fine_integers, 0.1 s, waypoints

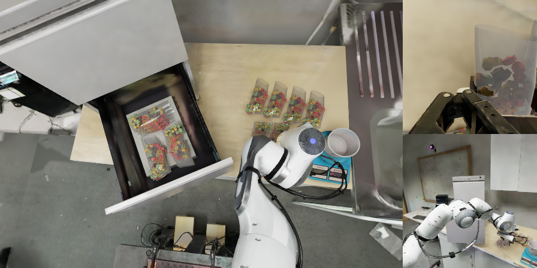R 619 -401 48, 17 5 -98, 22 97 9, 60. Camera 438 -208 952, 24 12 -96, 3 -99 -11
61931,-40106,4771,3468,29546,1026,6026

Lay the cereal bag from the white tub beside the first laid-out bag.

61636,-41893,3199,4224,29277,640,5960
